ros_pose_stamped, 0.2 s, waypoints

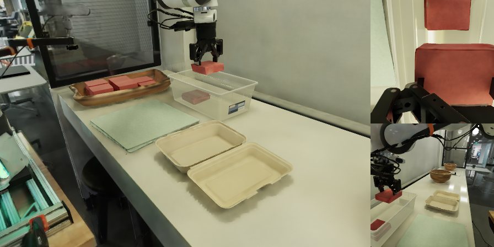R 724 -12 159, 0 -2 -100, 99 -11 1, 78. Camera 25 -689 409, 58 68 -45, 75 -66 -5
pose: {position: {x: 0.7242, y: -0.0122, z: 0.1590}, orientation: {x: 0.745, y: 0.667, z: -0.007, w: 0.010}}
gripper: {position: 0.0778}

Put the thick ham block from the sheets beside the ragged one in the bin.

pose: {position: {x: 0.7362, y: -0.0188, z: 0.1482}, orientation: {x: 0.738, y: 0.675, z: -0.004, w: 0.001}}
gripper: {position: 0.0379}
